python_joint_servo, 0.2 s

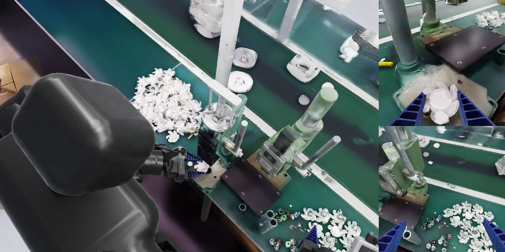R joints 38 -65 -58 -122 -106 56 -114, 347 -424 361, 78 30 -55, 36 -93 0, 103. L joints -28 39 -82 -98 -71 40 -21, 337 -24 54, 73 -63 -28, -66 -76 0, 43. Camera 46 -258 1062, 32 34 -88, 72 -69 0
right.servo_j([0.655, -1.130, -1.015, -2.128, -1.854, 0.982, -1.989])
right.gripper.move(0.103)
left.servo_j([-0.482, 0.684, -1.433, -1.709, -1.234, 0.691, -0.373])
left.gripper.move(0.043)

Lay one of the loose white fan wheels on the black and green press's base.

left.servo_j([-0.504, 0.652, -1.433, -1.659, -1.243, 0.666, -0.398])
left.gripper.move(0.040)
